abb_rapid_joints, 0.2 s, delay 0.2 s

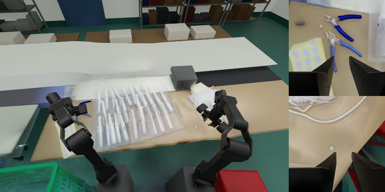R joints -18 96 72 -62 -1 35, 298 -323 99, 8 -1 -100, -80 -60 -6, 27. L joints 45 105 77 -35 13 24, 339 513 104, 47 15 -87, 31 -95 1, 26. Camera -117 62 843, 64 1 -77, 2 -100 1
T_ROB_R: MoveAbsJ [-18.4,95.7,71.8,-61.7,-1.0,35.5], vmax, fine, tool0;
T_ROB_R: g_MoveTo 26.6;
T_ROB_L: MoveAbsJ [44.8,104.9,77.4,-35.3,13.1,23.6], vmax, fine, tool0;
T_ROB_L: g_MoveTo 26.1;

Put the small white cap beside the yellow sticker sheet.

T_ROB_R: MoveAbsJ [-41.4,89.9,79.6,-70.0,-5.1,6.4], vmax, fine, tool0;
T_ROB_R: g_MoveTo 34.7;
T_ROB_L: MoveAbsJ [32.3,88.1,68.9,-43.8,11.1,19.9], vmax, fine, tool0;
T_ROB_L: g_MoveTo 26.6;
